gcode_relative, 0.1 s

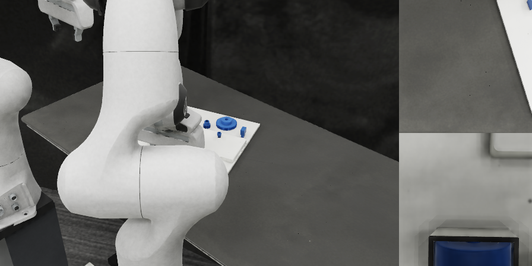R 360 69 34, 0 0 -100, 29 -96 0, 45. L 324 400 305, -5 1 -100, -2 -100 -1, 78. Camera -382 -705 840, 62 55 -57, 66 -75 0

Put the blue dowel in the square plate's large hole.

T1 G91 G1 X-0.2 Y-0.1 Z2.0 A0.0 B0.0 C0.0 S45.8
